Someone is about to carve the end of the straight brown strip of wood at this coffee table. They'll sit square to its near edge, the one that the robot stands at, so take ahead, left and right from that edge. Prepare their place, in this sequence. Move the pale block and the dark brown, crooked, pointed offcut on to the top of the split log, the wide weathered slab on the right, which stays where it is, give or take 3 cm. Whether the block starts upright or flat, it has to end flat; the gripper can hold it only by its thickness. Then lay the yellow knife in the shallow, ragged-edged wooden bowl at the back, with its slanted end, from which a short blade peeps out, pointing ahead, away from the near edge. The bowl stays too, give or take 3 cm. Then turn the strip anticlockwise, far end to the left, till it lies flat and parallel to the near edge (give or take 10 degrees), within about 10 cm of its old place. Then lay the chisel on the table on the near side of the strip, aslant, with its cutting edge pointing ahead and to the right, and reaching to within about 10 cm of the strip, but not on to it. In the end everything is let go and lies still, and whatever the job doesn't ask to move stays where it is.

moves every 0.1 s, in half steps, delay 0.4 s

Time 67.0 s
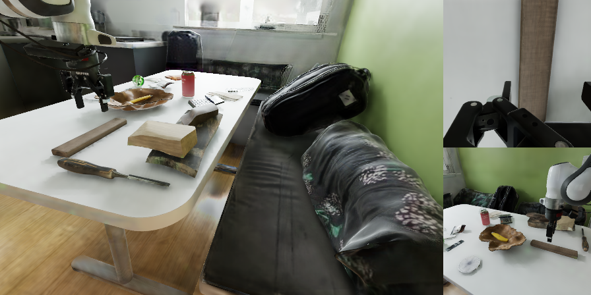C528 R404558400500600497403500523079e375409326

R501484486506504499500
R501484488506504499500
R499484487504504499500
R499486487
R500488492
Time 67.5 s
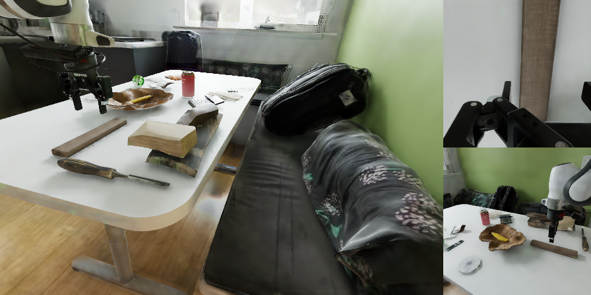C528 R404559397499600497403500522079e375409325

R499494496
hold
hold
R501504502
R501504502
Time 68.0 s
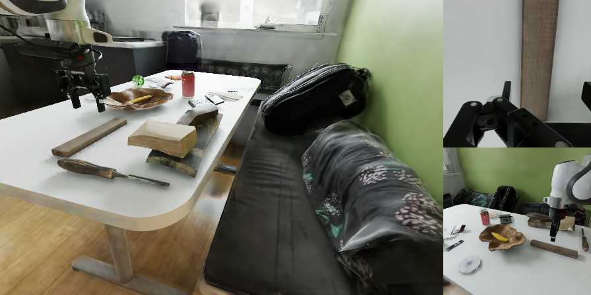C528 R404557396500600499403500524079e373407323

R501504504
R501504504
R501504504
R501504504
R501504504
R501504504
R501504504
R501504504
R501504504
R501502502
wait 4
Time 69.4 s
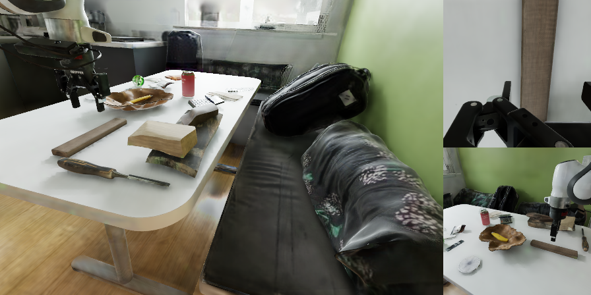C528 R404557396500600499403500524079e373407322

R500530498
R500554498
R502570499
R504574499
R506564501
R505552503
R505540505
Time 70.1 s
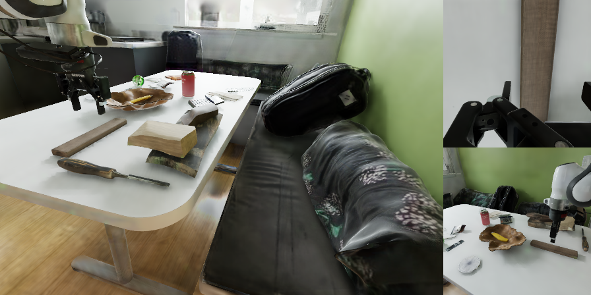C528 R404559396499600500403499524079e374408324

R505530505
R505524503
R505520503
R503520503
R504520501
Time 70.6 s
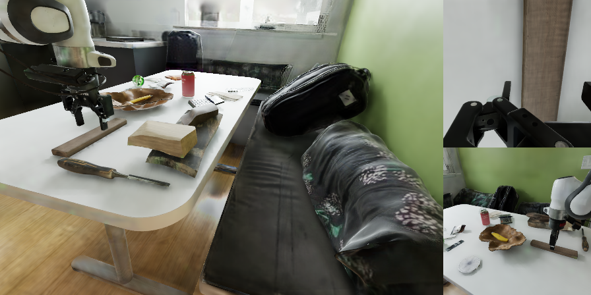C528 R404571395498600499403498524079e379414331

R502518500
R502512500
R502506500
hold
hold
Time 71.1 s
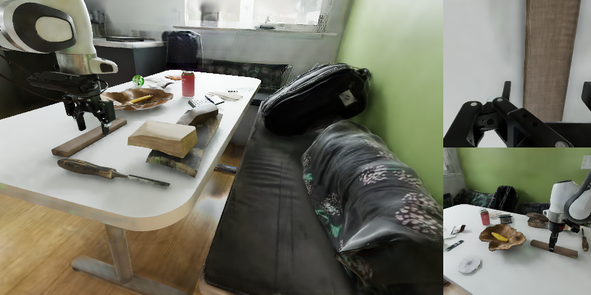C528 R404575395498600499403498523079e380417333

hold
hold
R500500500500502500460
R500500500502502500460
R500500500502500500460
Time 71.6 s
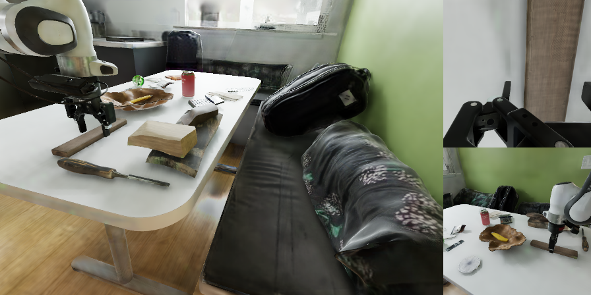C528 R404576396499600499403499523079e381418334

R500500498500500500460
R499500496500500500460
R499500498500500502460
R499500498500500502460
R499500498500500502460
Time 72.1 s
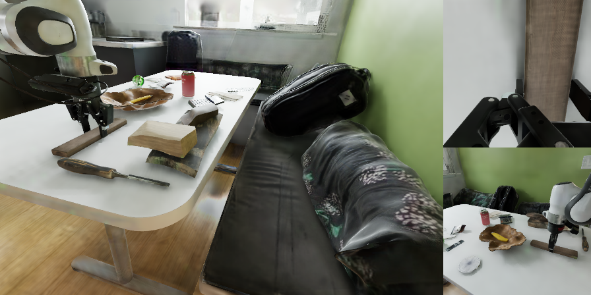C528 R404576396500600500403500525052e380418335

hold
hold
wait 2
R499500498
R497500497
R497502497
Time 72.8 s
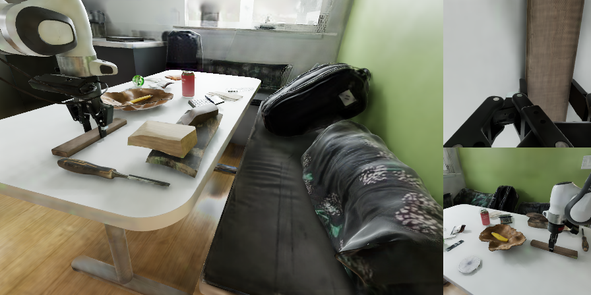C528 R404576396500600500403500525048e381418334

R497502497
R497502497
R497502497
R497500497
R497500497
R497500497
R497500497
R497500497
R497500497
R497470497500482500490
R497440497500466500490
R500442498500434498490
R510444502503412497490
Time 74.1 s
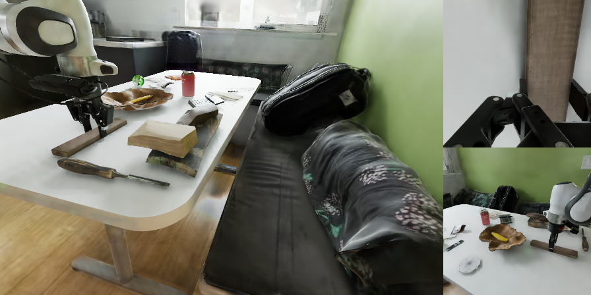C528 R405576396499600500403499525048e381418334

R518454502505394495490
R520466503505386495490
R520472503505382495490
R519476505506382493490
R519478509506382493490
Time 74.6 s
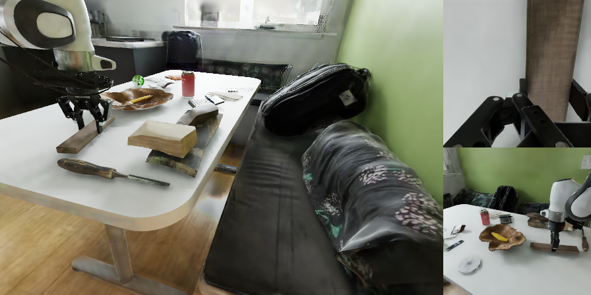C528 R402573395497600498401497490048e382416331

R516480510505380495490
R522484538505406495490
R527486560505436497490
R533490576505460497490
R532492573505474495490
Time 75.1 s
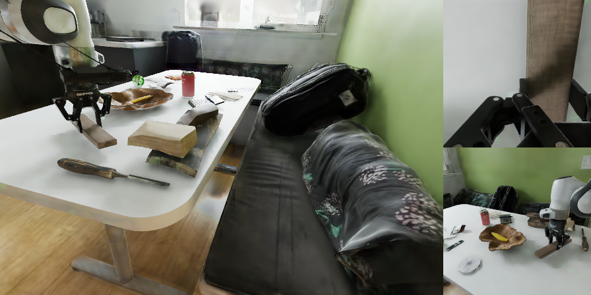C528 R402571394497600498430497428048e387415326

R530504563505484495490
R529512552505488495490
R527516543505492495490
R524518537503496495490
R523516532503498495490
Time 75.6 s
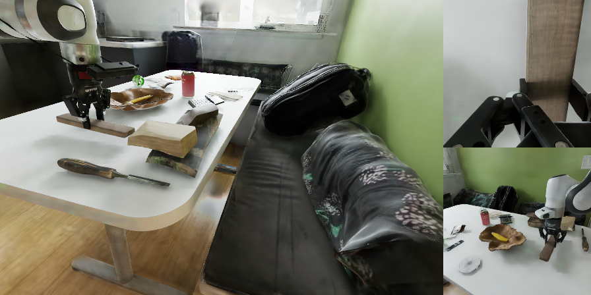C528 R404569400497600497469497405048e390417326

R524514528504500493490
R525514526504500493490
R525512526504500491490
R525508526506500491490
R525504526506502491490
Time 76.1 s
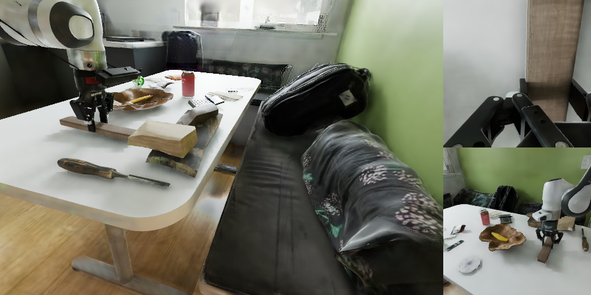C528 R404573403496600497474496404048e394421329

R526502529506502491490
R526500529506504491490
R526500529506504491490
R526500529506504493490
R521498525506504493490
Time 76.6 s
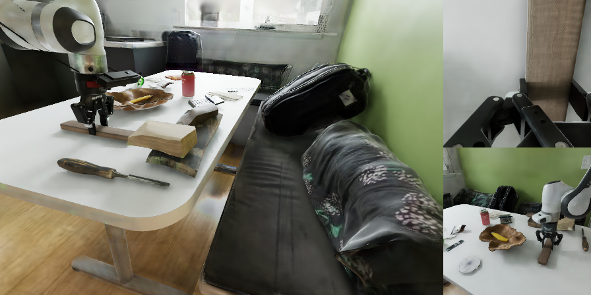C528 R404575402496600496475496403048e394423330

R512498519505504495490
R504498511
R499498504
R498496500
R499496498
R499498496
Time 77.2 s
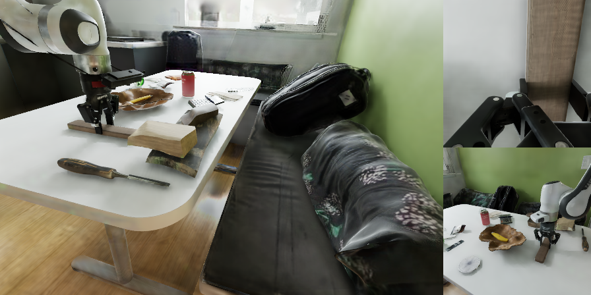C528 R407576405499600499474498403048e395424331

R499498496
R499498496
R499498496
R499498496
R499498496
R499498496
R499498496
R499498496
R501496496
R501496496
R501496496
R501496496
R501496496
R500496498500498500522
R500496498500498500522
R500496500500498500522
R500498500500498502515
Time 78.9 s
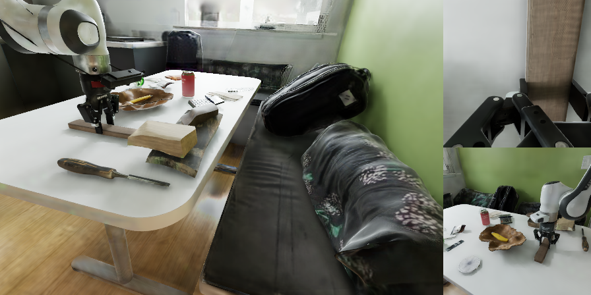C528 R407576406500600499473499404048e394424331

R497460497499498504506
R497420495501498506500
R509402461500498508488
R523398427500498510488
R530430400498498510490
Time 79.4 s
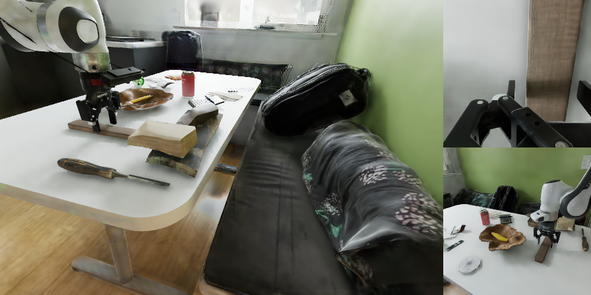C528 R408574406500600500473500404070e394422330

R530462390498500510500
R523486396498500508500
R516496405500500510500
R518496416502500509500
R521496423504500509500
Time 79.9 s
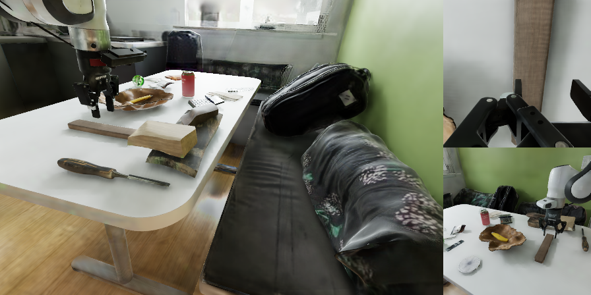C528 R411561401497600502475501403058e392414319

R524494424504500507500
R526492424504498507500
R525492428504498507500
R527492428506500508500
R529492429506500508500
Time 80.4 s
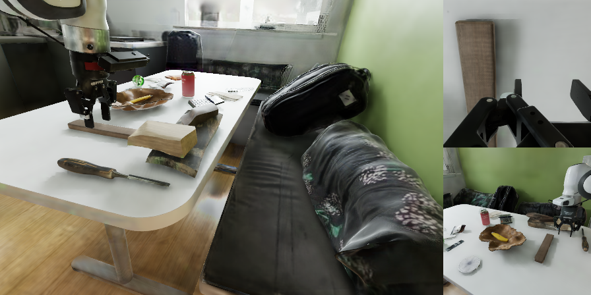C528 R417560381492600500476498403058e390408309

R528492435506500508500
R518492457505500505500
R514492468505500505500
R510492476505498505500
R511492480505498505500
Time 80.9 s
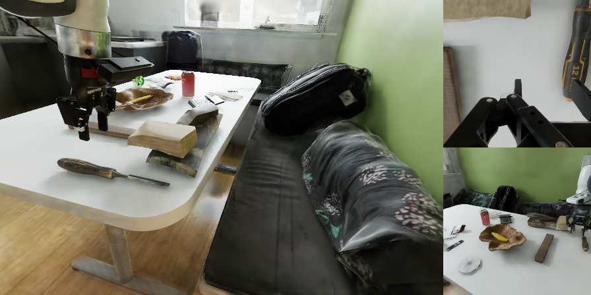C528 R424560362488599501477498403058e388405302

R510492482505500505500
R510492486503500505500
R508492492503500505500
R505492495
R505490495503500505500
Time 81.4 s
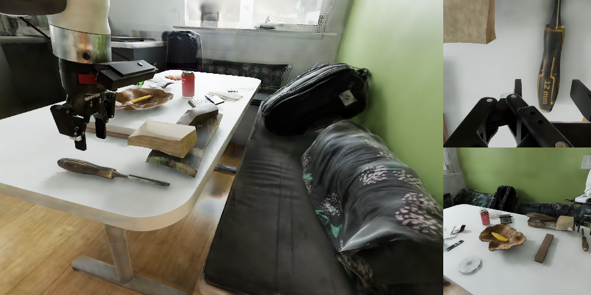C528 R428560352486599502478499402058e387404298

R505490495502500507500
R505490497502500507500
R503490503503502505500
R502492509
R499492512
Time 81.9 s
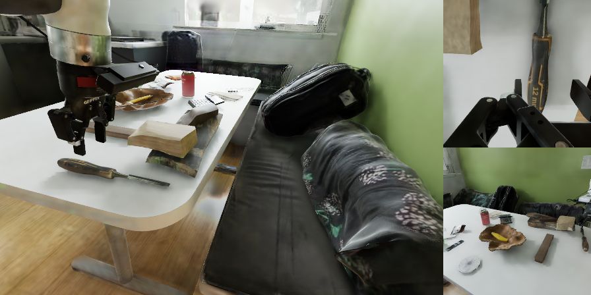C528 R429560348485599503479499402058e387404296

R499492514
R499492514
R499492514
R499492512
R502494509
R504496507
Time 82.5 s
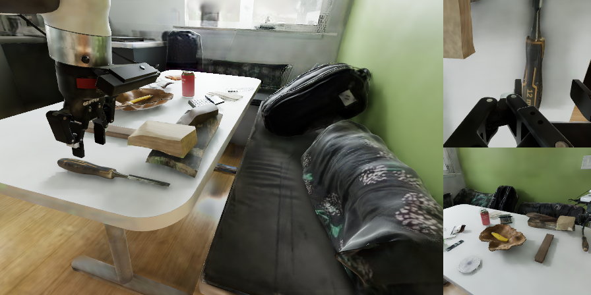C528 R430560346484599503478499402058e387404296

R505498505
R503500503
hold
hold
hold
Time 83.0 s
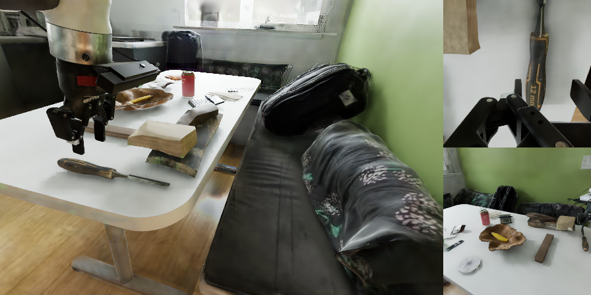C528 R429559348483599504478500402058e386404296

hold
R497530503500498502500
R495552503
R497568505
R498568510
R497564514
R499556514
R501548515
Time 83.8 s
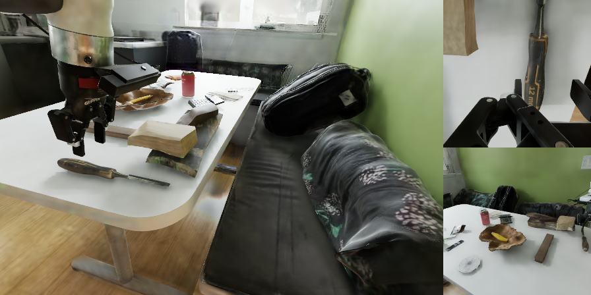C528 R429559347483598503479499402058e387404296

R501540513
R501536513
R500534510
R500534510
R500534508
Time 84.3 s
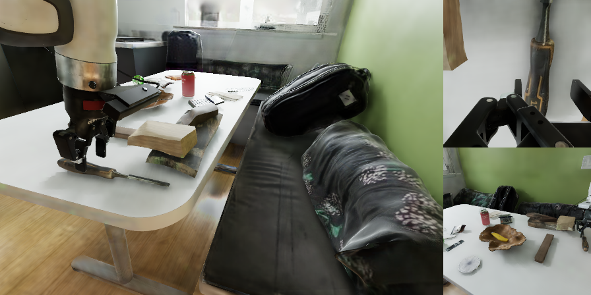C528 R428569347481598503480499402058e397410296

R500528508
R500522508
R502518509
R502514509
R501512506
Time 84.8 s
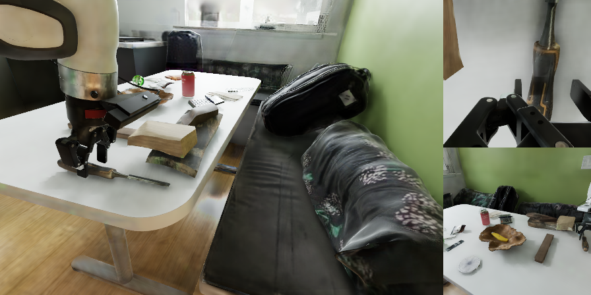C528 R428573348481598503480499402058e400412297

R499508504
R500504502
R502500500500500500460
R502498499500498500460
R502498499500498500460
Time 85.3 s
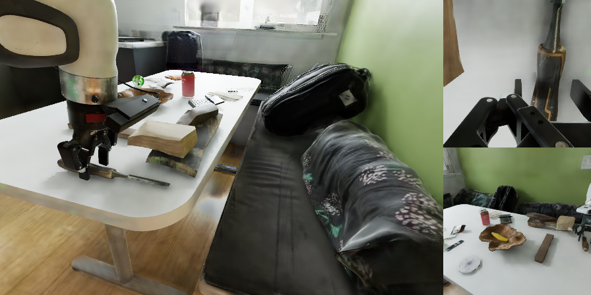C528 R428575349482598503479500402058e402414298

R500498498500498500460
R499500498500498500465
R499500498500500500473
R499500498500500500473
R499500498500500500473
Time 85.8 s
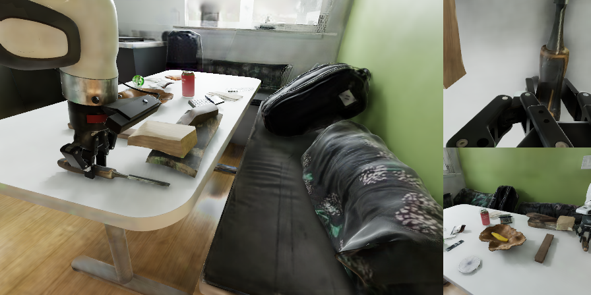C528 R428576349482598504479500402035e403414299

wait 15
R499452498498490500490
R499404498496482501490
R497360497494474501490
R499330494492472498490
R469332499489466495490
R435344505487462495490
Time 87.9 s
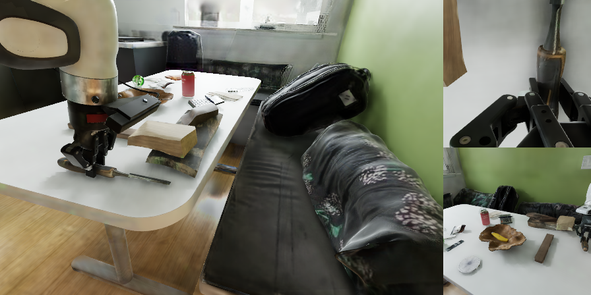C528 R428574349482598504481500402028e400413298

R409392511487466495490
R398430515489470493490
R397460517491476494490
R424476515495482497490
R427480520496484499490
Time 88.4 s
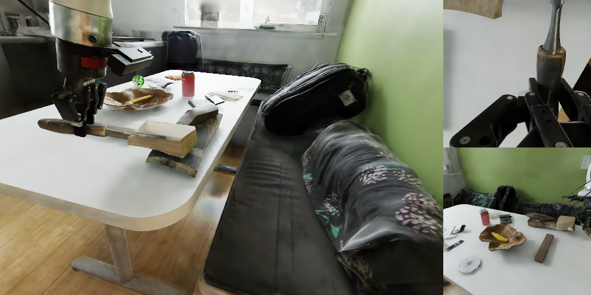C528 R426552352479598500497499400028e380401298

R424482527498484500490
R411482536500482502490
R426482534500484500490
R424492533498482500490
R420500534498480500490e468500495
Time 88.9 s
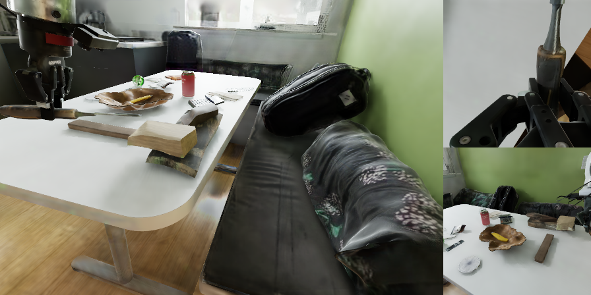C528 R408545355484598490512492401028e356398305

R409510538498478501490
R428506534498486500490
R439526533498484500490
R445546532498482500490
R440566535500480502490
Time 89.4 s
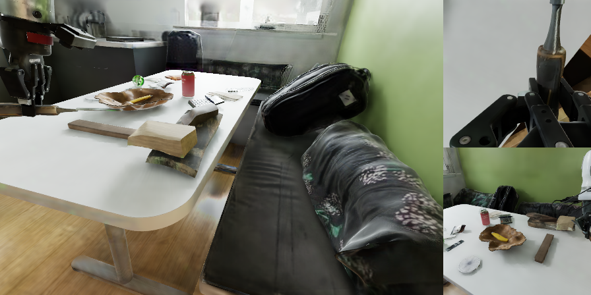C528 R395546359485598487524491403028e350398305

R446556536501486504490
R450566537502488509490
R460568538502488509490
R464570539502490511490
R464566541503492513490
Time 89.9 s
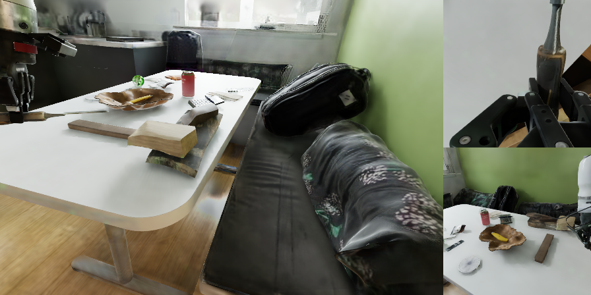C528 R385552360492598481537485408028e355398306

R470550540502496511490
R479542536502498507490
R488532534
R493528531
R495524530
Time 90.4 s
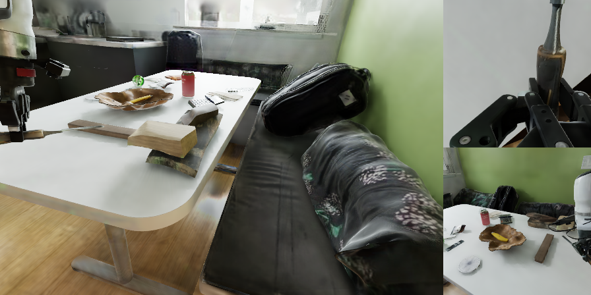C528 R380564361492597479546485413028e378403310

R497522528500500500490
R497520528
R497520528
R497518528
R498514526
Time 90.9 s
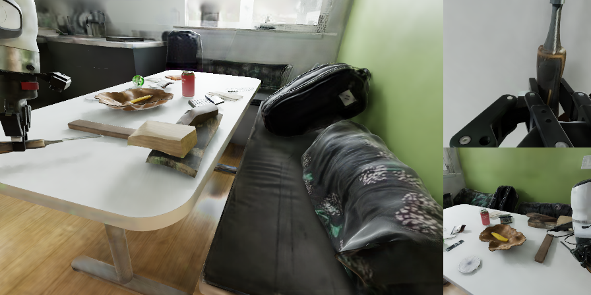C528 R378571362490597479548486413028e386409314

R498508526
R500504525
R500500525
R500500525
R500500525
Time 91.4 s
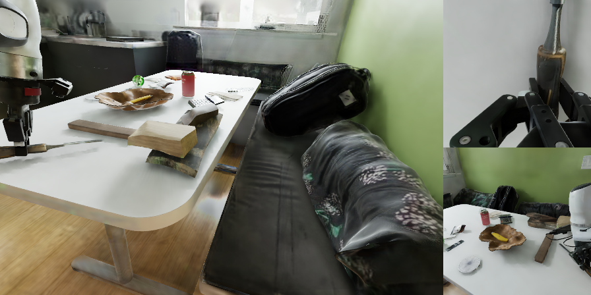C528 R377574363490597478549486414028e389411317

R501500521
R501500513
R501502504
hold
hold
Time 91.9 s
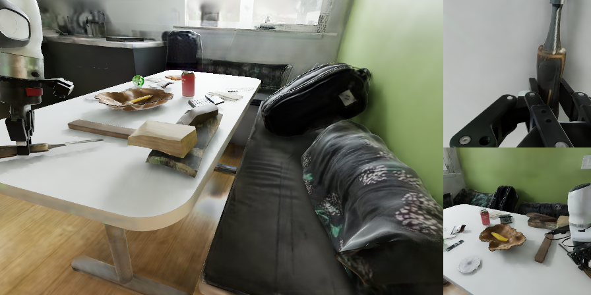C528 R377574365490597479548486413028e390412318

hold
hold
hold
hold
R500498500500498498522
